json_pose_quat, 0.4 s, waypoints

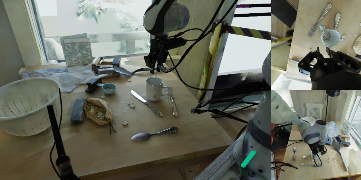R 535 -68 128, 2 0 -100, 4 100 0, 37. Camera -61 539 558, 65 -53 -54, -63 -78 0
{"arm": {"position": [0.535, -0.068, 0.128], "rotation": [0.010, 0.021, 1.000, 0.000], "gripper": 0.037}}

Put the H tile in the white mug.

{"arm": {"position": [0.599, -0.134, 0.043], "rotation": [0.002, -0.058, 0.998, 0.001], "gripper": 0.038}}
